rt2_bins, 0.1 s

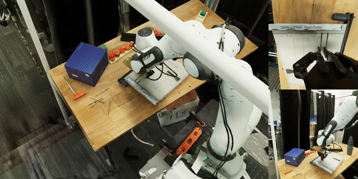R 548 -46 63, 0 0 -100, 100 5 0, 11. Camera -41 552 1234, 40 -36 -84, -67 -74 -1

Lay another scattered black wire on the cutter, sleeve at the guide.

0 129 147 132 128 128 139 204
